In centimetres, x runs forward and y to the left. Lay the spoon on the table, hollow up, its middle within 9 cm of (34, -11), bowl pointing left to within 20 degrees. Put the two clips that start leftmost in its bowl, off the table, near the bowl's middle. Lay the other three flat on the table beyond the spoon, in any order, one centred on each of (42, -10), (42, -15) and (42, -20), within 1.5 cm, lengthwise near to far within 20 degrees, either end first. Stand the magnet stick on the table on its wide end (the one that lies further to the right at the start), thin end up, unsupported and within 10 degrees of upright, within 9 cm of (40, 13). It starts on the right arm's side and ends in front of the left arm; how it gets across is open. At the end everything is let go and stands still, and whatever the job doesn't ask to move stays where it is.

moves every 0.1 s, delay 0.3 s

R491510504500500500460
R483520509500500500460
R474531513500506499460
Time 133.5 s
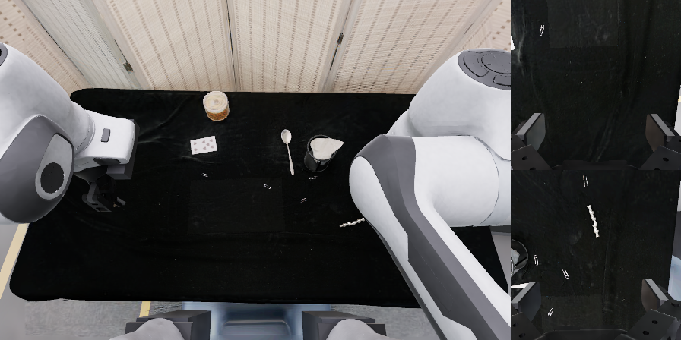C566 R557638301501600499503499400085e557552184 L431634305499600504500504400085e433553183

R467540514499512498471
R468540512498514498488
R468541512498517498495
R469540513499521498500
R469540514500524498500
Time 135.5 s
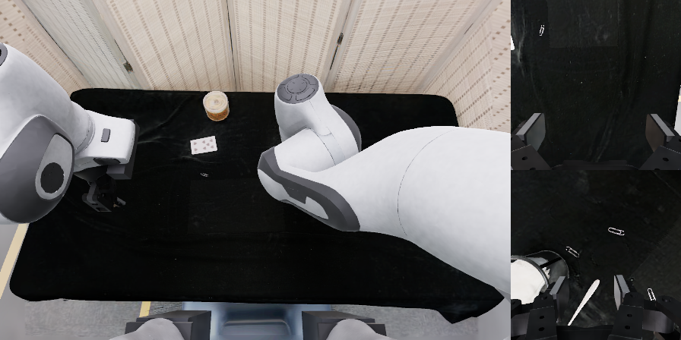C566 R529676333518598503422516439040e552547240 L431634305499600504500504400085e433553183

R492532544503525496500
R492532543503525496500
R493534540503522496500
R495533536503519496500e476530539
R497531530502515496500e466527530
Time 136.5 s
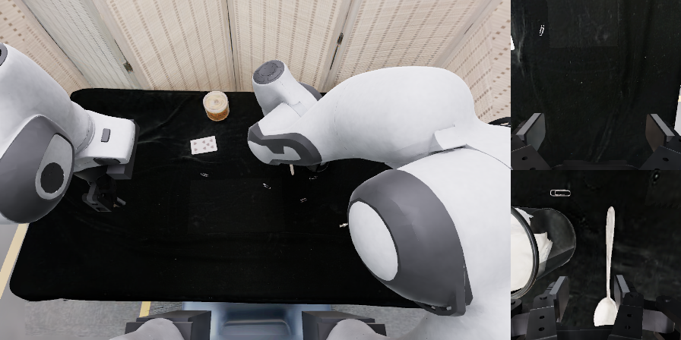C566 R525694360525597503404526486040e546563270 L431634305499600504500504400085e433553183

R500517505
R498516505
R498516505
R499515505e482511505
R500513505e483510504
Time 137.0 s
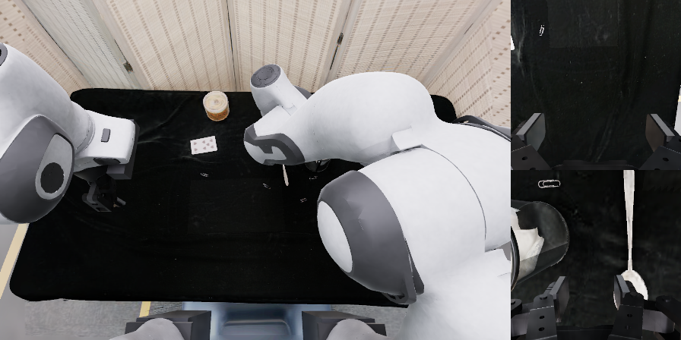C566 R525699362526596503404527491040e540566272 L431634305499600504500504400085e433553183

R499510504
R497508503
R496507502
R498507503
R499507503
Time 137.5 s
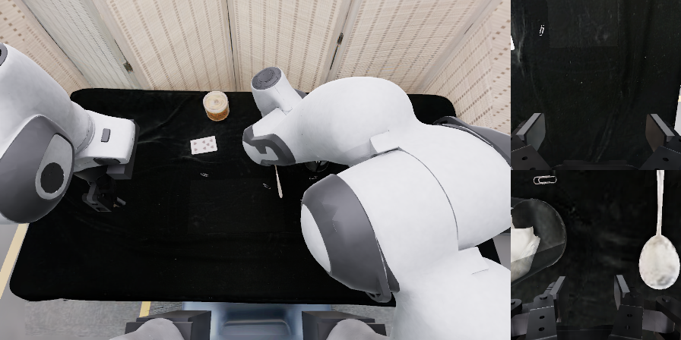C566 R525702363526596503404526491040e536568273 L431634305499600504500504400085e433553183

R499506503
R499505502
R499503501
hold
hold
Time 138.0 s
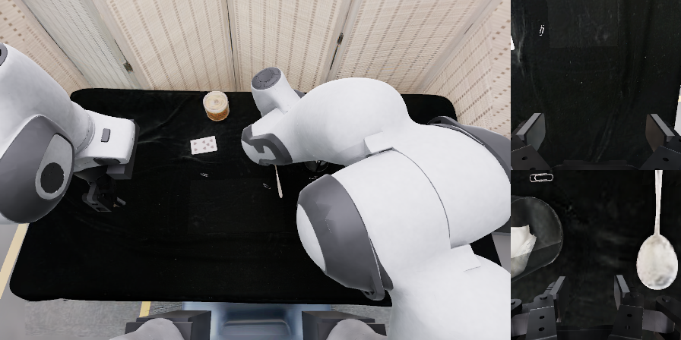C566 R525703363526597503404526490040e535568273 L431634305499600504500504400085e433553183

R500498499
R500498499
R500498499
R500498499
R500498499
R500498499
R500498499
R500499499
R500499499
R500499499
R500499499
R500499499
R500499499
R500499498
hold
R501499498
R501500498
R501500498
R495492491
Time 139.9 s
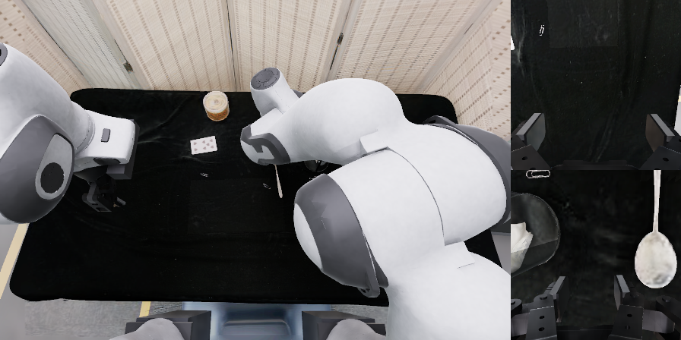C566 R524703364525597503404526490040e535569273 L431634305499600504500504400085e433553183

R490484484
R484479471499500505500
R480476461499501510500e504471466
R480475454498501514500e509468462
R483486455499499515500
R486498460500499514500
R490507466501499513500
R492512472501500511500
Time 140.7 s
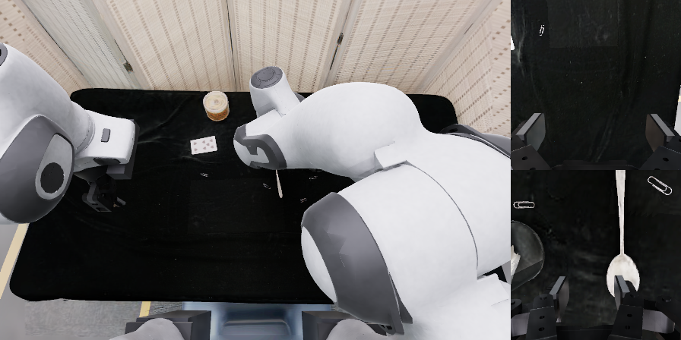C566 R518698356518598500402518490040e535563267 L431634305499600504500504400085e433553183

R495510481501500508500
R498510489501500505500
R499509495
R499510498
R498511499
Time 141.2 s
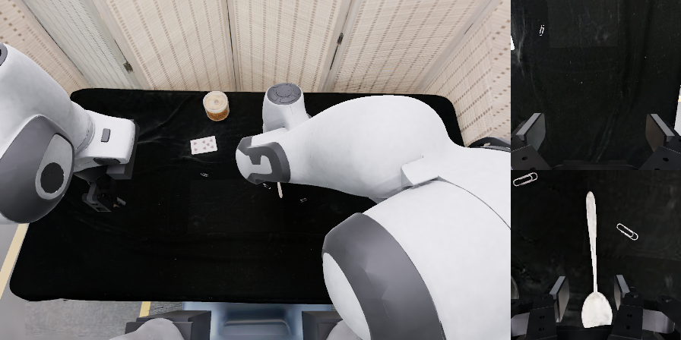C566 R514698344502600499401502489040e538558261 L431634305499600504500504400085e433553183

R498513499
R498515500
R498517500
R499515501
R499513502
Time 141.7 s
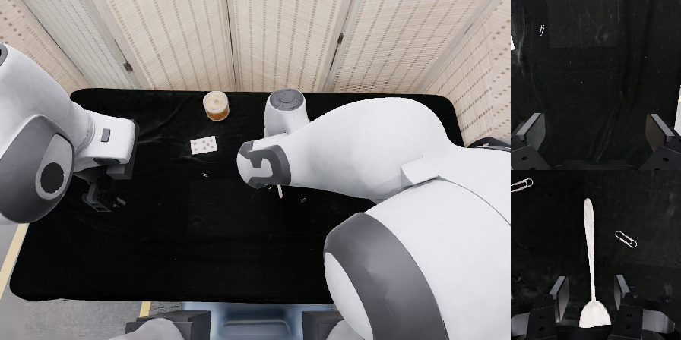C566 R514700342500600499401500489040e539558262 L431634305499600504500504400085e433553183

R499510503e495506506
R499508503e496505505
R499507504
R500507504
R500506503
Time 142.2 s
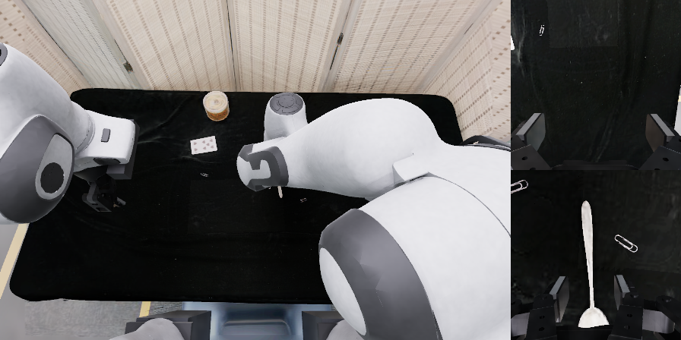C566 R513703341500600499401500489040e538559263 L431634305499600504500504400085e433553183

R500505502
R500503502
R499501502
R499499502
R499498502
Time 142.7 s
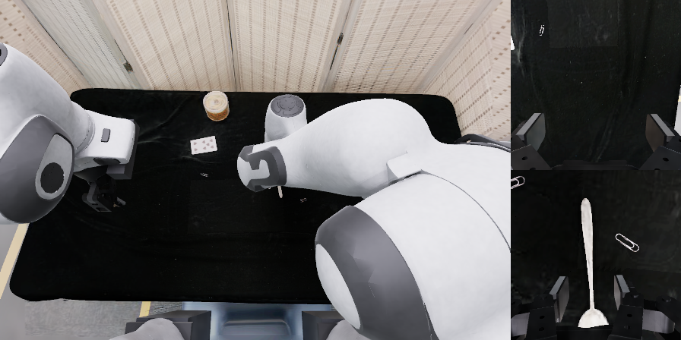C566 R513704342499600500401499489040e537560264 L431634305499600504500504400085e433553183

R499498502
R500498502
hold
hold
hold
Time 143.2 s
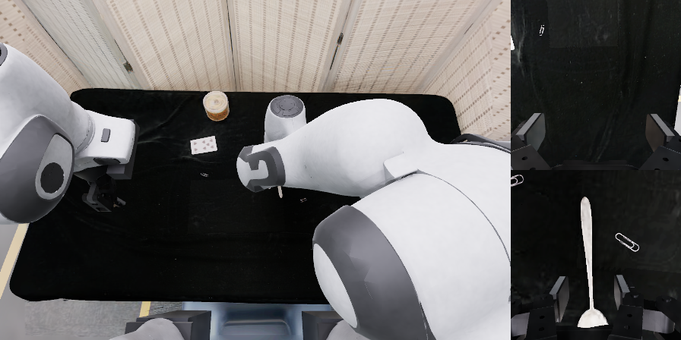C566 R513705342500600500401500489040e537560264 L431634305499600504500504400085e433553183

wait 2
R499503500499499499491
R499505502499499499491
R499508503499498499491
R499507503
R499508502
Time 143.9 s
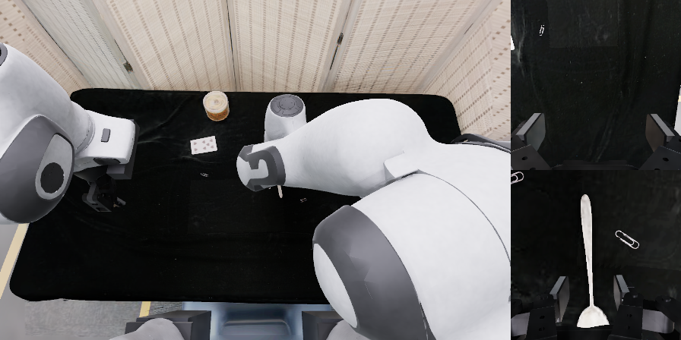C566 R513704342499600501401500489039e537560264 L431634305499600504500504400085e433553183

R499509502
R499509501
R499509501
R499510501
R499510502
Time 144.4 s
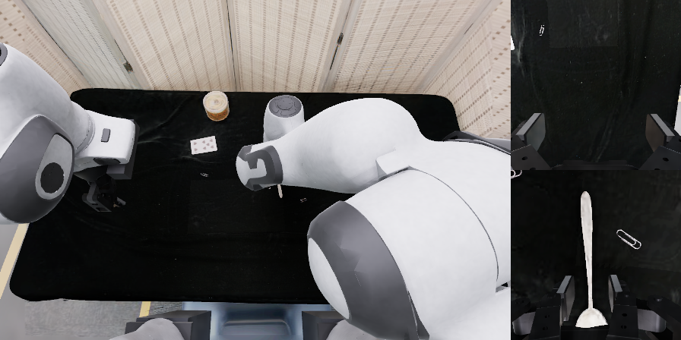C566 R513706343500600500401500488031e536562265 L431634305499600504500504400085e433553183

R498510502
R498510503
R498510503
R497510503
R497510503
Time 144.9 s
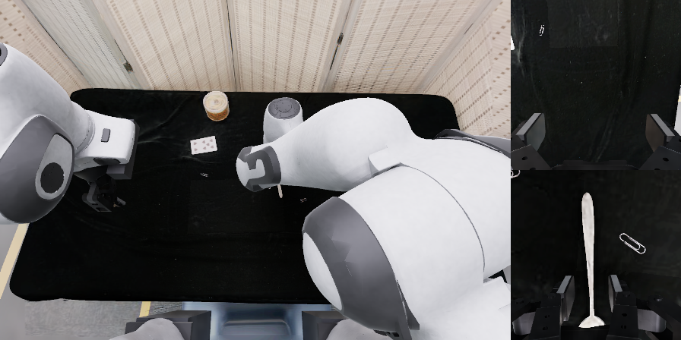C566 R513709343501600499401501487031e535563267 L431634305499600504500504400085e433553183

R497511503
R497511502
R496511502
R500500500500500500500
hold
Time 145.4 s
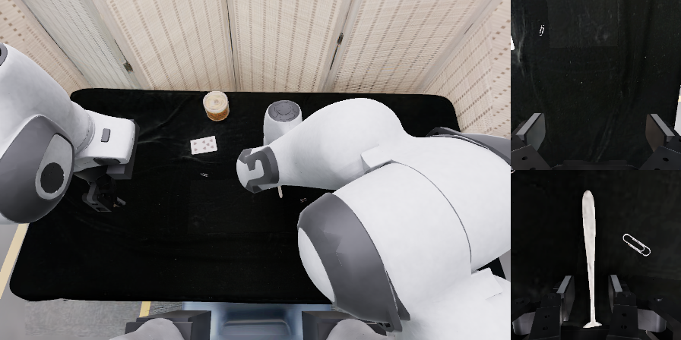C566 R514711343501600499401501487031e534564268 L431634305499600504500504400085e433553183

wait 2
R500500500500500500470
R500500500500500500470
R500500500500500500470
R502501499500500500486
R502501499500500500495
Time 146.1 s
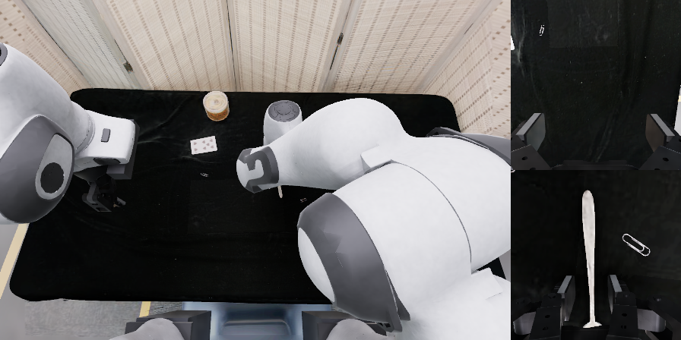C566 R513711343501600499401501487022e534564268 L431634305499600504500504400085e433553183

R502501499500500500495
R502501499500500500495
R502501499
hold
hold
hold
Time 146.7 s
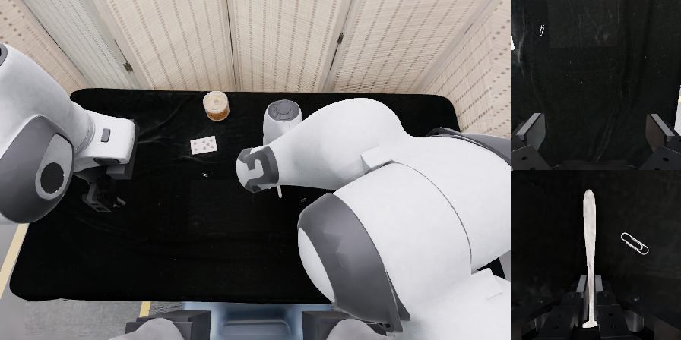C566 R514711343501600499401501487005e534564268 L431634305499600504500504400085e433553183

R499491497
R498481495
R496471489500491500495
R494460484500484500495
R490459472500477500495
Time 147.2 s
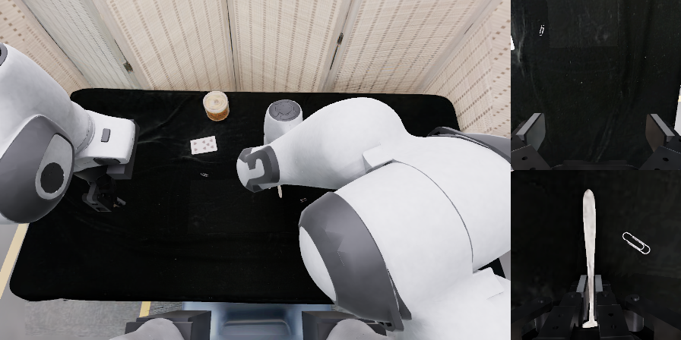C566 R514711343501600499401501487005e535564268 L431634305499600504500504400085e433553183

R488461463500474501495
R487470454499473501495
R488477450499473500495
R489483450500473500495
R489487451500473500495
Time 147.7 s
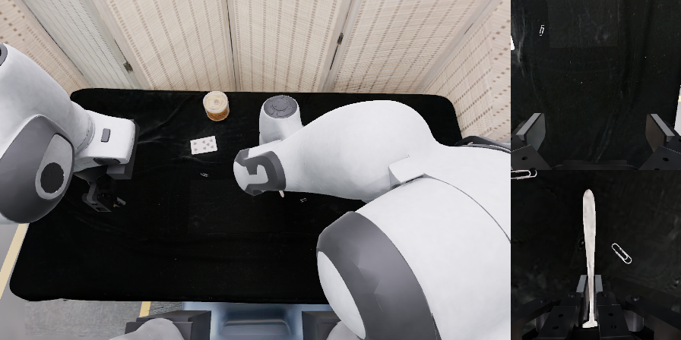C566 R510702339501600499406500465005e538559261 L431634305499600504500504400085e433553183

R488489452501472500495
R487490454502472501495
R486492454502472501495
R486493454502472501495
R486494454502472501495
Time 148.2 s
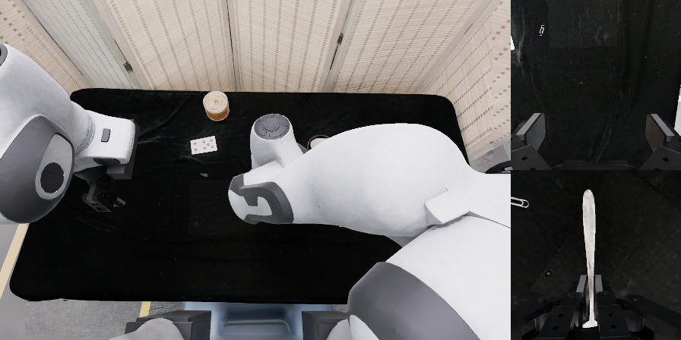C566 R505699322501600497424499435005e540553253 L431634305499600504500504400085e433553183

R486495455503472501495
R487497456503472501495
R487498456503472501495
R487501456502473501495
R488502458502474501495
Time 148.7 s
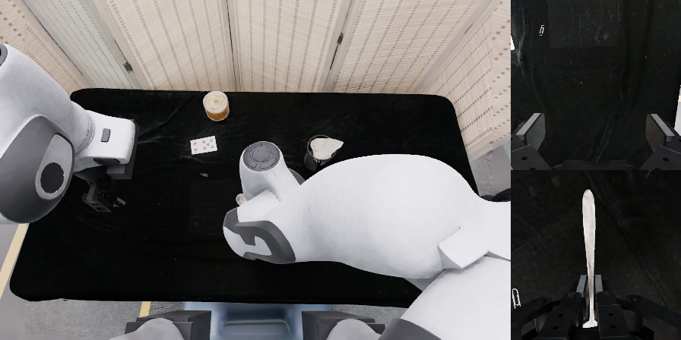C566 R500700307501600497452498412005e541550246 L431634305499600504500504400085e433553183

R492501469502481501495
R494504476502482501495
R496505481503483501495
R496507483503484501495
R496508485502487500495
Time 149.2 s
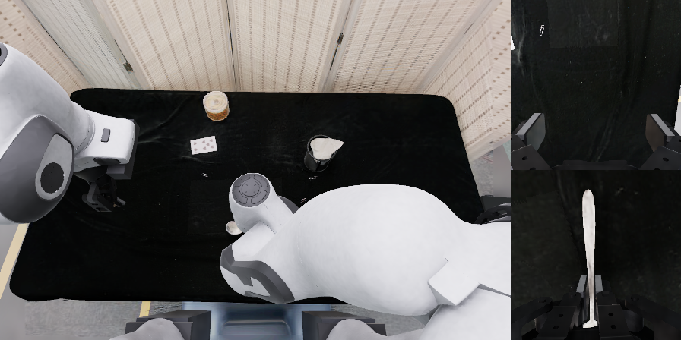C566 R495703293500600497479497402005e540549243 L431634305499600504500504400085e433553183

R497510488501492500495
R497511492501495500495
R497512494
R498512495
R498512496
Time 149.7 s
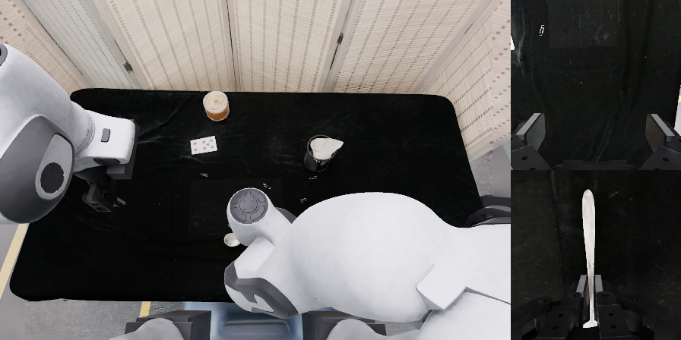C566 R494705288501600499497499400005e539550243 L431634305499600504500504400085e433553183

R498512497
R498510498
R498507498
R498504499
R498501500501503500495
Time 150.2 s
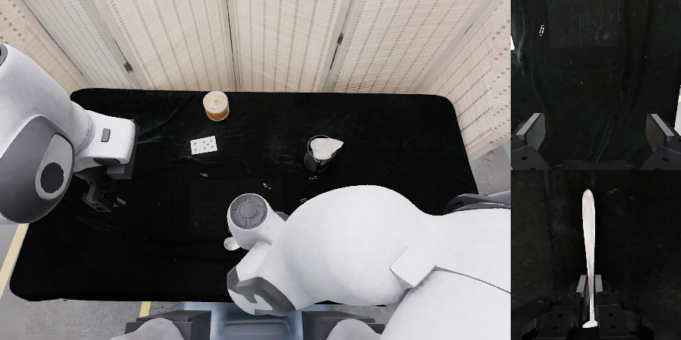C566 R494709286500600499501499400005e537551246 L431634305499600504500504400085e433553183

R497500500501503500495
R497500501501503500495
R497500500
hold
hold
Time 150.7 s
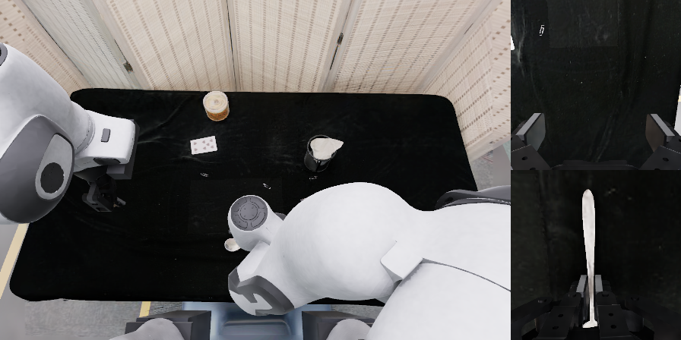C566 R494710286500600499500499400005e536552247 L431634305499600504500504400085e433553183

hold
hold
hold
R500501501500500500530 L504512506500500500460
R500501501500500500530 L509523512500500500460
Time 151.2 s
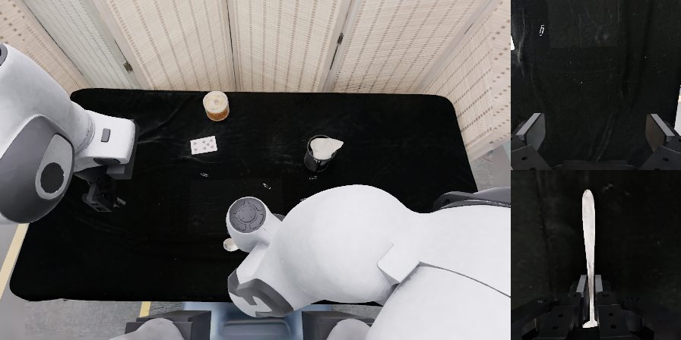C566 R494710286500600500499500400005e535552247 L431634305499600504500504400085e433553183

R503492501500500500529 L513536519500502500460
R506484501500500500516 L517545523498504500467
R508476502 L519550525497506500483
R509475501 L517541521497505500491
R522472501500499500500 L516540522497506499500
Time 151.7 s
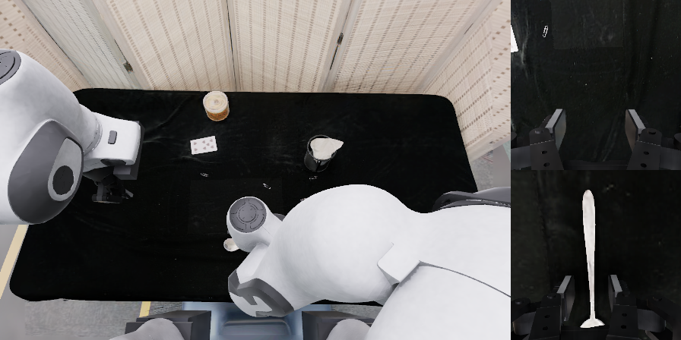C566 R494710286500600500499500400032e536552246 L432638307499600505498505400047e433552186

R535471501499497500500 L516540523498506499500
R547471500499496500500 L517542525498507499500
R544475497499496500500 L515536521498506499500
R547478497499497500500 L516538521498507499500
R549482496499497500500 L517539523498507499500
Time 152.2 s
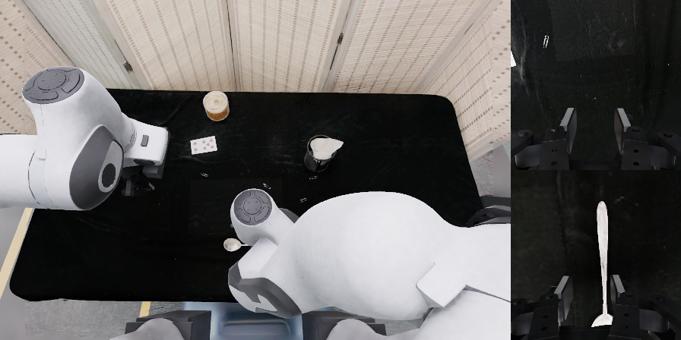C566 R497704289500600500498500400034e540549242 L437652314498600504492504400034e432547200

R553485497499497500500 L518541526498508499500
R545488496499497500500 L516536524498507499500
R546489496499497501500 L516538525498507499500
R547489497499496501500 L517540526498507499500
R551488498499496501500 L518543528498508499500
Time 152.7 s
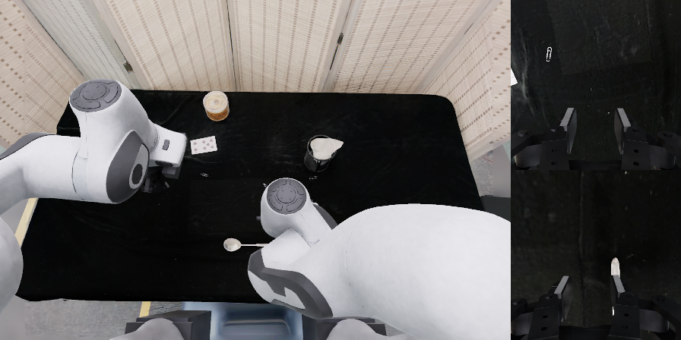C566 R511700292501600501500501400034e547546236 L441664320498600503485503401034e433544214

R543488496499496501500 L516537524498507499500
R544489496499496500500 L516539525498507499500
R545490496499495500500 L516541526498507499500
R550490497499495500500 L517544528498508499500
R543491495499496500500 L515539524498507499500
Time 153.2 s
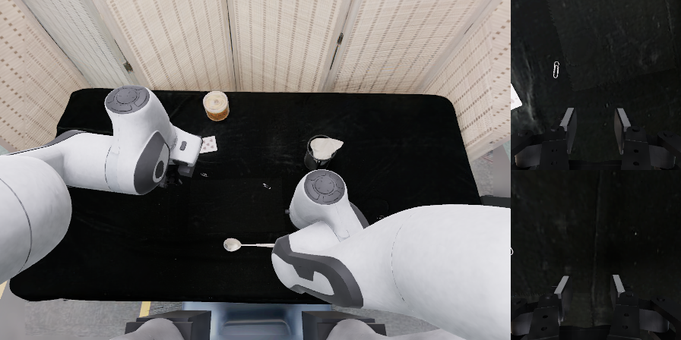C566 R528698295500600500502500400034e553545232 L446677327499600502477502403034e435545233

R543493495499496501500 L515541524499507499500
R543494495499495501500 L515543525499507500500
R547495496499495501500 L516546526499508500500
R540495495499495501500 L513540523499507500500
R540497496499495501500 L510537520499506500500
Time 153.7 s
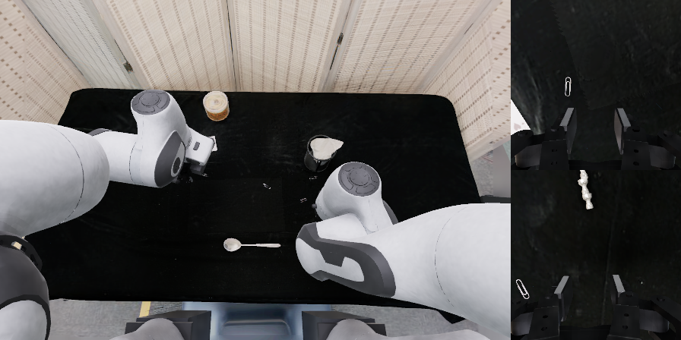C566 R543697298501600500504500400034e558545230 L451690334500600501470501405034e437549249

R541498498500495501500 L507534517500504500500
R545499500500495501500 L506533515500503500500
R538499501500495500500 L505527512
R540501504500495500500 L504519509
R541503505499495500500 L503512508
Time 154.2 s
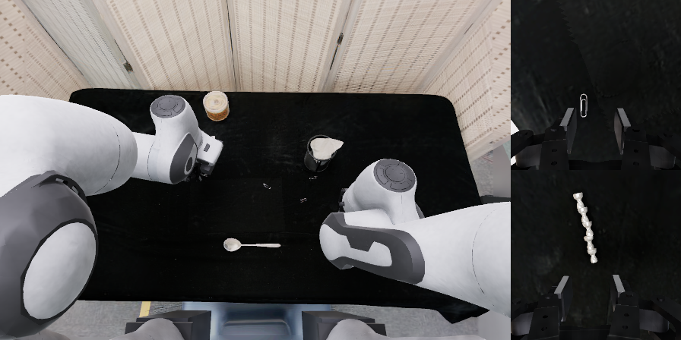C566 R559697299500600500507500400034e561545231 L454702339500600499465500406034e439556262

R547506506499495500500 L502507507
R540506505499496500500 L501505506
R541510505499496500500 L501505505
R538512506499496501500 L501506505
R536513506499496501500 L501506504
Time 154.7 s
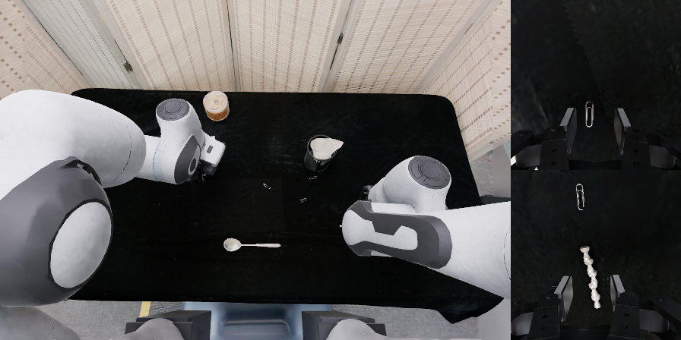C566 R574697302500600501510501401034e564545232 L455706341501600499465499406034e439558266

R534513505499496500500 L501505504
R527511504499497500500 L500504502
R518513502 L500502501
R511514501
R507514501
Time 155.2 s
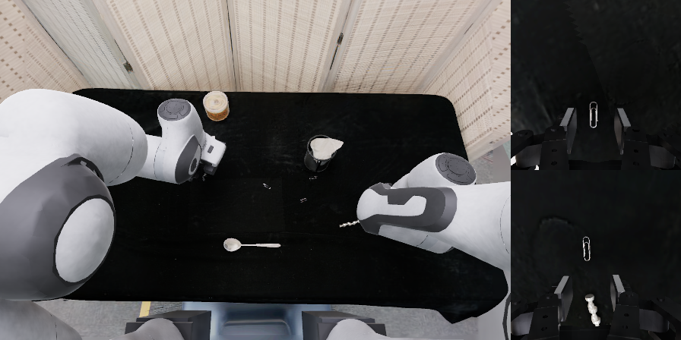C566 R587700304500600501513501401034e564547240 L455707342500600499464500407034e439559267

R504514501 L499498500
R503513501 L499498500
R503512501
R503511501
R503510501
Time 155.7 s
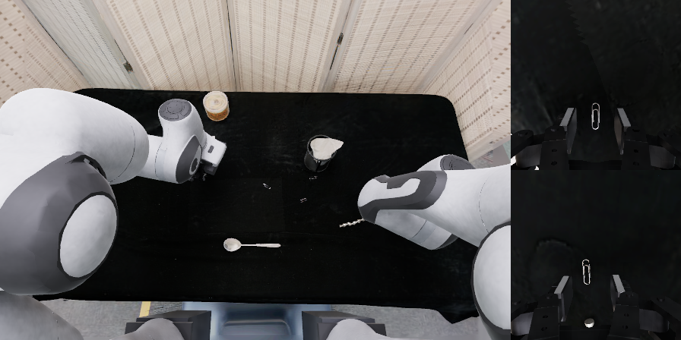C566 R592705305501600500513500401034e563549248 L455708342500600499463500407034e440560268

R502507501
R500505501
R499503501
R499501501
hold
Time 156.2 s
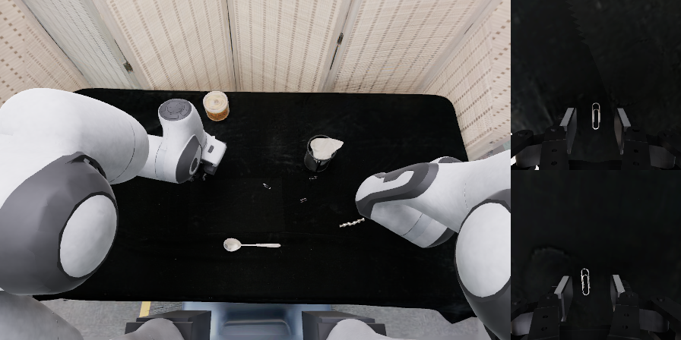C566 R593708305501600500513499401034e563551252 L455708342500600499463500407034e440560268

hold
hold
hold
hold
hold
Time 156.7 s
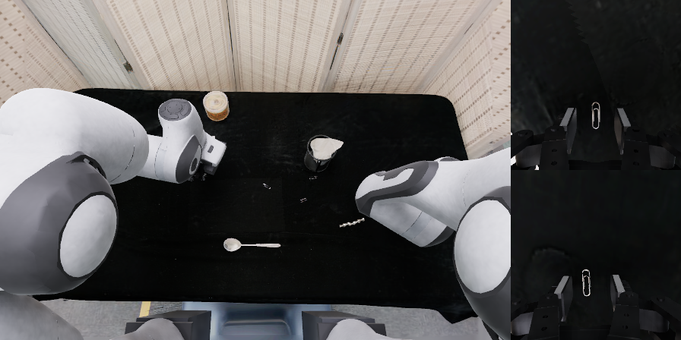C566 R593708305501600500514500401034e563551253 L455708342500600499463500407034e440560268

hold
hold
hold
hold
L500500498
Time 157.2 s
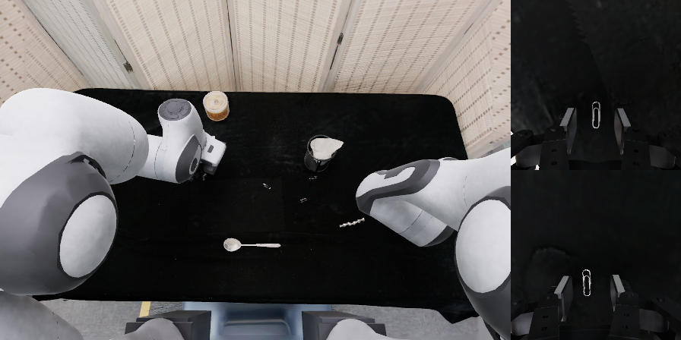C566 R593708305500600500515500401034e563551253 L455708343500600500463500407034e439560268

L500500498
L500500498
L500500498
L500500498
L500500498
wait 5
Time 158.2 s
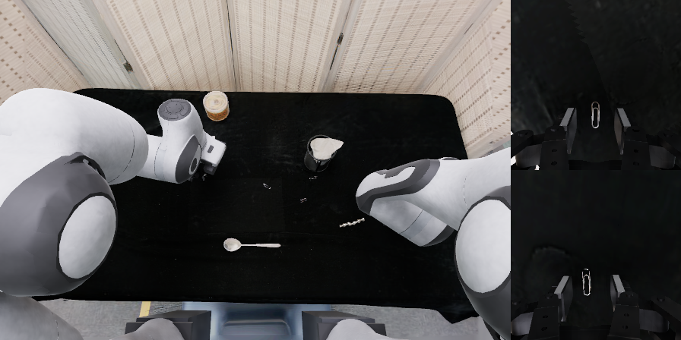C566 R593708305500600500515500401034e563551253 L455708342500600500463500407034e439560268

L500502502500500500491
L500504504500500500491
L500505506500500500492
L500507506
L500509506
L500512506
L500514506
L500516506
L500518506
L500519506
L501520508
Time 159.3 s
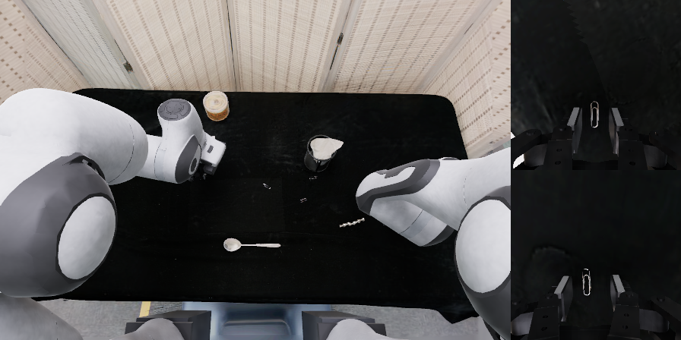C566 R593708305500600500515500401034e563551253 L455708342500600499463499407025e439560268

L501520509
L501520510
L501520510
L501520511
L502520511
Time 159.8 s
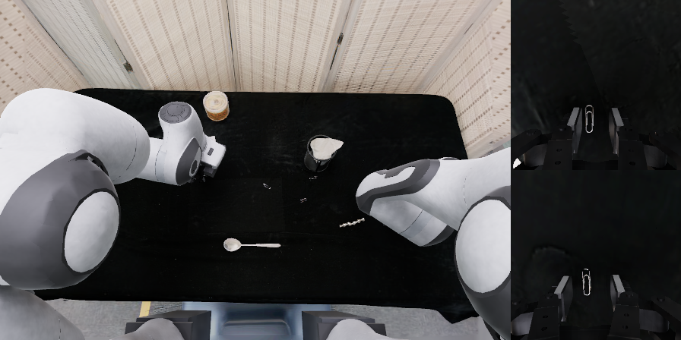C566 R593708305500600500515500401034e563551253 L455710341500600498463498407025e440561269

L502521511
L502523511
L500500500500500500500
hold
hold
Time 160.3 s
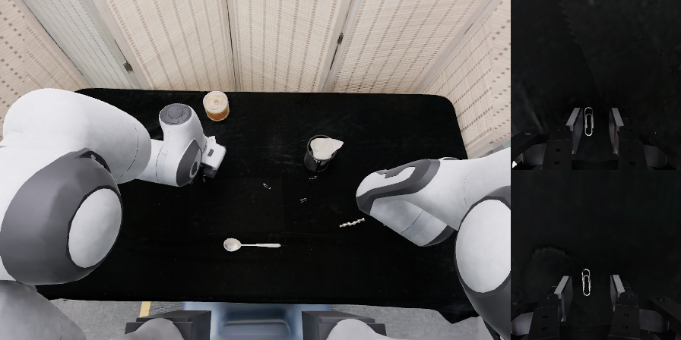C566 R593708305500600500515500401034e563551253 L455711341500600499464499407025e440561270

hold
hold
hold
L500501501500500500475
L500501501500500500475
L500501501500500500477
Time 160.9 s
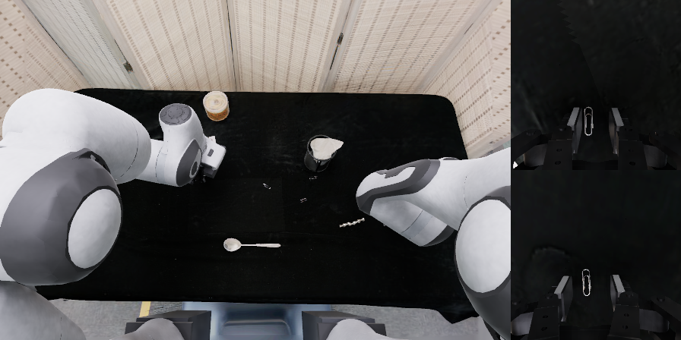C566 R593708305500600500515500401034e563551253 L455711341500600498464499407025e440561270

L500501500500500500492
L500501500500500500493
L500501500500500500493
hold
hold
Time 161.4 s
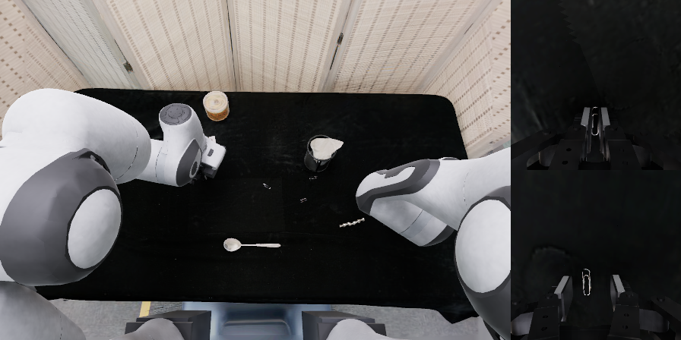C566 R593708305500600500515500401034e563551253 L455711341500600499463499407007e440560269

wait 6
L502488497
L503475495
L511464477499496503493
L519454460497492506493
L524460449497490507493
L527468446498490508493
L524478447499491507493
L515487461499493505493
L513492463499493505493
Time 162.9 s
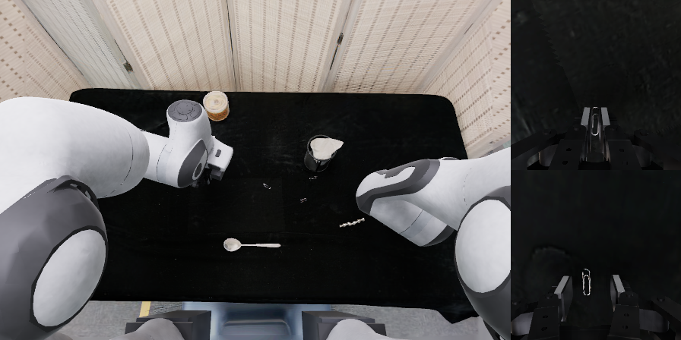C566 R593708305500600500515500401034e563551253 L460702332495600494469493405007e441555260

L513494463499492506493
L517494459499491507493
L517494466499492505493
L519494465500493505493
L518495463500492506493
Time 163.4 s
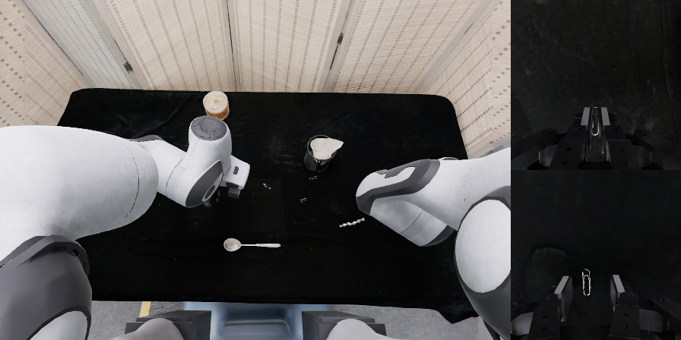C566 R593708305500600500515500401034e563551253 L466699318489599491476489404007e443551251

L519497459500491507493
L516497466500493505493
L516500466500493505493
L514502468500493505493
L513504468500493506493
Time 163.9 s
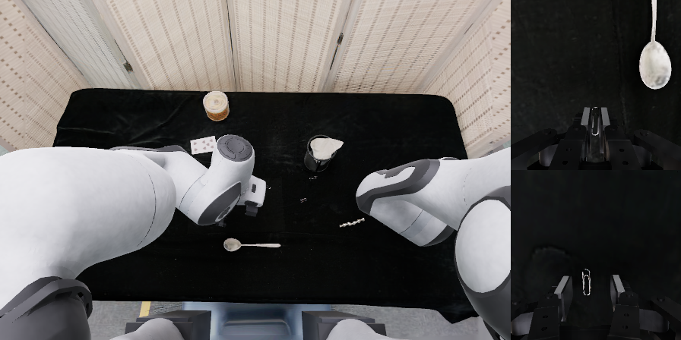C566 R593708305500600500515500401034e563551253 L474700303482597487486484402007e446549246

L512504471500494505493
L511503477501495504493
L507506484501496503493
L504509489501497502493
L502511493501497501493
